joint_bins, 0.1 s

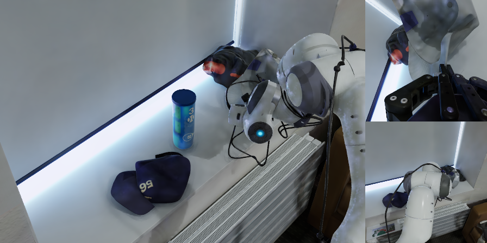R joints -16 43 -3 -102 -146 147 31, 710 -290 86, 70 -58 -42, -66 -28 -70, 4. Camera -168 588 1081, 63 -41 -66, -55 -84 0

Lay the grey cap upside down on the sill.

128 129 128 129 128 127 129 1
